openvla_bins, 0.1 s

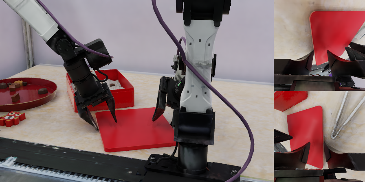R 78 78 1025, -42 46 78, 90 33 29, 53. L -91 87 1016, 36 79 50, 90 -44 5, 52. Camera 435, 0 -95 -32

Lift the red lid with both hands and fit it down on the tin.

127 127 127 128 129 127 148 129 126 128 128 128 128 148
